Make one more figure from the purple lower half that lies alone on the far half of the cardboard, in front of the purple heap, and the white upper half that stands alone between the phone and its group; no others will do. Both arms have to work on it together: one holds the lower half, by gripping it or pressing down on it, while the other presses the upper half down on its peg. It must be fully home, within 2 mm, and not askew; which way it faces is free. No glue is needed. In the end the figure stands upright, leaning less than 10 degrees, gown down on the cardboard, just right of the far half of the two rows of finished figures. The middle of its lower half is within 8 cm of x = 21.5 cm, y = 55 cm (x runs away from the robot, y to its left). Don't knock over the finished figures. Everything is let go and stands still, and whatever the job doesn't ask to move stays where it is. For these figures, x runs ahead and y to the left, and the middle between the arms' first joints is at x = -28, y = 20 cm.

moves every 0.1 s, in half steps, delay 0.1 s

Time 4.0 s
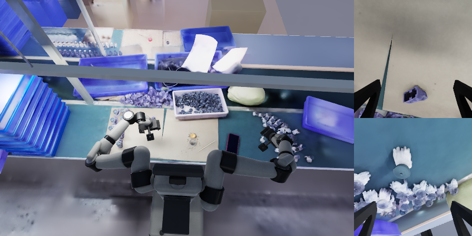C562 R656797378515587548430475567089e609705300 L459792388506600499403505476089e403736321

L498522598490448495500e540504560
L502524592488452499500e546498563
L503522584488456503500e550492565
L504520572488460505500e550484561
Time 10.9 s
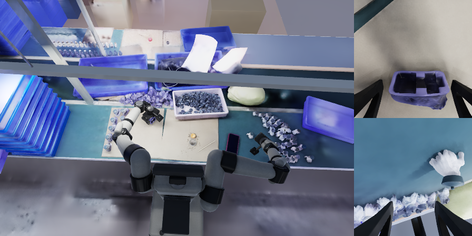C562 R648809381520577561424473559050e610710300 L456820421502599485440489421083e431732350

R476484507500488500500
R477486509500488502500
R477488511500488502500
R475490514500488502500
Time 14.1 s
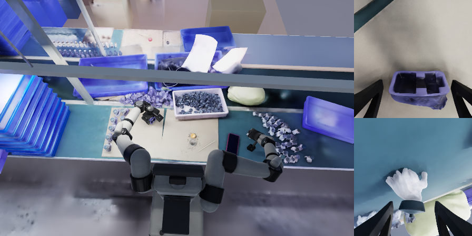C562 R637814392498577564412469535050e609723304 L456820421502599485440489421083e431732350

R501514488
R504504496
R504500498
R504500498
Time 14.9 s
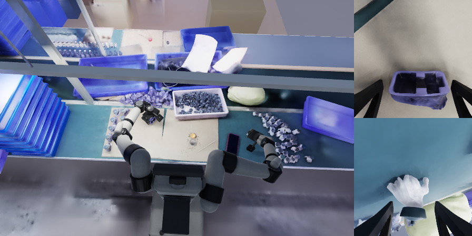C562 R637816392499577563411470535050e609724303 L456820421502599485440489421083e431732350

hold
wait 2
R500500500500500500460 L502500500500500500460
R500500500500500500460 L502500500500500500460
R500500500500500500474 L498498500500500500471
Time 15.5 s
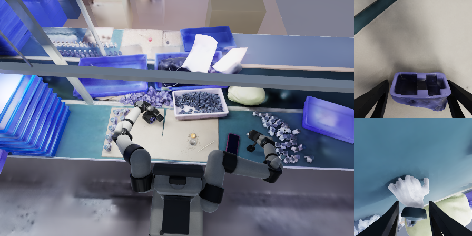C562 R637816392499578563411470535031e609724303 L457820421502599486439490421064e431732350

R500500500500500500482 L496496500500500502481
R500500500500500500482 L496498500500500502481
R500500500500500500482 L500496502500500500481
R498490500 L500486498510510501490
R496478500 L500476494518520503490
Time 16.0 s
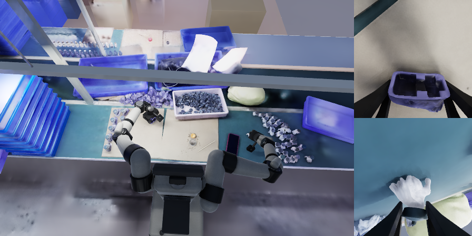C562 R637816392499578563411470535027e609724303 L457820421502599486439490421060e431732350

R496468502 L496470492524524503490
R498462506 L488462501526520502490
R492466506502498500490 L492464500526522502490
R486470507 L500468496524522503490
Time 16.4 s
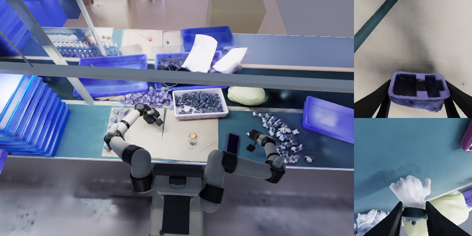C562 R635812391498578562411470535027e610720302 L458817418500600499428499431060e423728345

R484474507504496500490 L506470494524522503490
R482474507504496500490 L508470494524524503490
R480476505504496500490 L510472493524524503490
R478476507504496500490 L510472493526522500490
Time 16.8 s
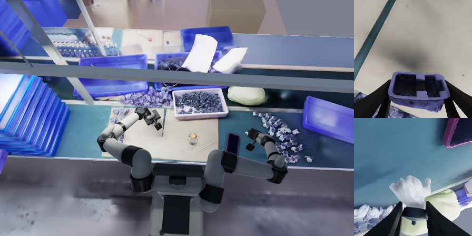C562 R631807391496578563410470532027e610715301 L460812415500599517416509447060e416722339

R480478507504496500490 L512472493526522500490
R480478507504496500490 L509472491524522503490
R478478507502496500490 L511472491524524503490
R478478507502496498490 L514470493524524501490
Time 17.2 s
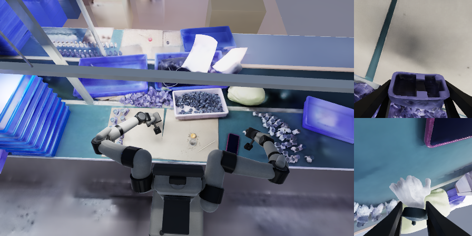C562 R626804392494577563409470528027e610712300 L462808413503594533408515464060e412718335

R478476507504496500490 L513472491524524501490
R478478505504496500490 L513472491524522501490
R480478505504496500490 L515474489524522501490
R478478507504496500490 L515472491524524503490
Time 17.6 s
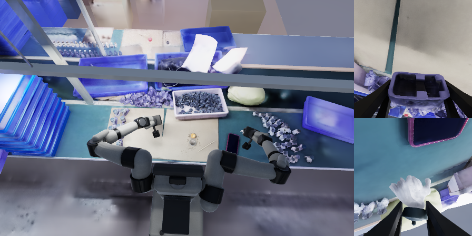C562 R621801392492577564408470525027e610708299 L465804410509588547403519482060e409715331

R480478507504496500490 L513472491524524503490
R478478507504496500490 L515470491524524501490
R478478507502496500490 L515472489524524499490
R478478507502496500490 L515472487524524499490
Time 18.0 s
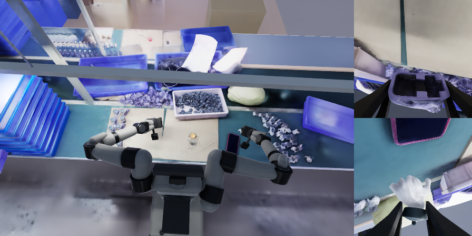C562 R617798392490576564407470521027e610706298 L468800408517579559402519502060e407712327

R478478507504496500490 L515474487524524499490
R476482503502496500490 L517476487522524497490
R478480505502496500490 L517474487522524495490
R478478507504496500490 L517476483522524495490
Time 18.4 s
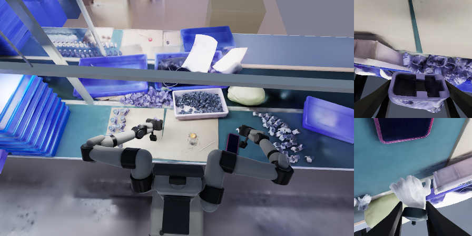C562 R612795393488575565406470518027e610703297 L471795406528568568404518523060e405710323

R480480505504496500490 L517480481522524497490
R478482503502494500490 L517480483522524497490
R486484507504494500490 L515484487522524495490
R490486507504496498490 L509488491522524495490
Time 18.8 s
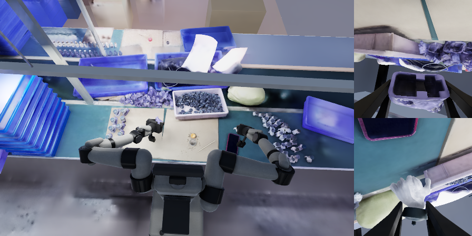C562 R607792393485575565406469514027e609701297 L475791404542556572410515541060e404710321

R492490502502494498490 L504494494520522497490
R490490505502494500490 L500498494520522499490
R492488506504494500490 L504494492522524497490
R490488505504494500490 L504494492522524497490
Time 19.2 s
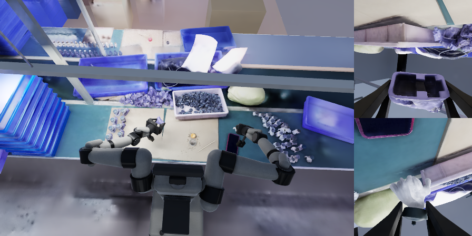C562 R606791393485575565405470512027e609701296 L477788402555543571419509558060e404712321

R488486505504492502490 L506494494522524497490
R488486507504492502490 L506492498522524497490
R490486507504494500490 L510490497522524497490
R488486507504492500490 L510490495524524497490
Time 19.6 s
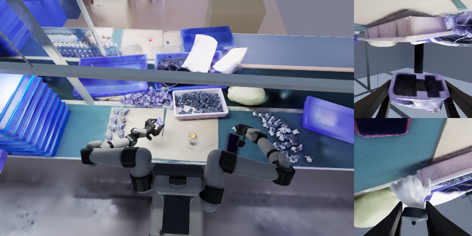C562 R604791393482574565405470509027e609701296 L477788401567532567430500571060e404715321

R488486507504492500490 L510490495524524495490e518508525
R488486505504492502490 L510490495522524495490e524502535
R486484505504492502490 L512484499524526499490
R488484507504492500490 L515472509528526496490
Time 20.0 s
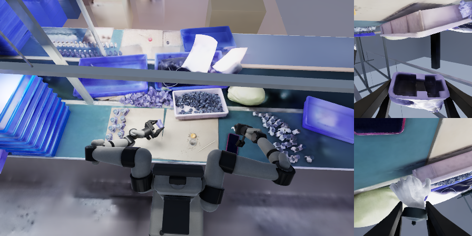C562 R603789393480573565405470505027e609700296 L477788398578521559442491581060e407717325

R492488506504496500490 L512482503516518497490
R494490506 L510492501506508500490
R496492504 L508494500
R498492504 L504496500
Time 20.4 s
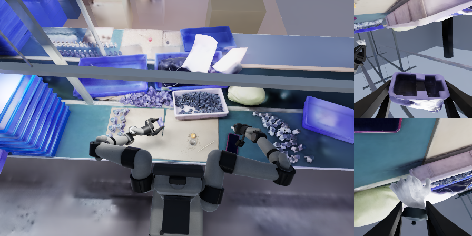C562 R601789393479573565405470503027e609700296 L479785399584514553449484585060e410717330

R498492506 L500496504
R498492506 L500494504
R498494504 L500494504
R498496502 L500496502
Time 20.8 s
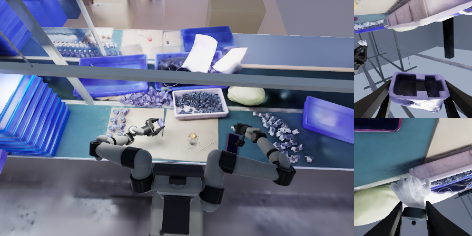C562 R601788394479573565405470503027e609700296 L479785399584514552450483585060e410717330

hold
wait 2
R490502505e500506502
R459506519502496502490e501516510
R416514535502492504490e501534520
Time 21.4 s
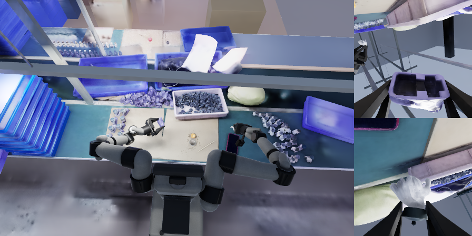C562 R600788394478572566405470502027e609701297 L479785399584514552450483585060e411717330

R367518548504488506490e500550532
R325510557506482506490e495558546
R291496561508478506490e486562561
R265472560512474503490e476560574
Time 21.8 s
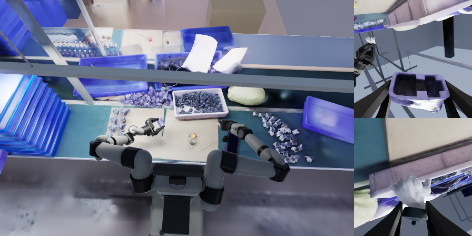C562 R574790404470569566406467493027e608709303 L479785399584514552450483585060e411717330

R244450548516470501490e465554582
R239434526518466497490e455544589
R250424503520466495490e445534589
R269418484522468495490e441522584
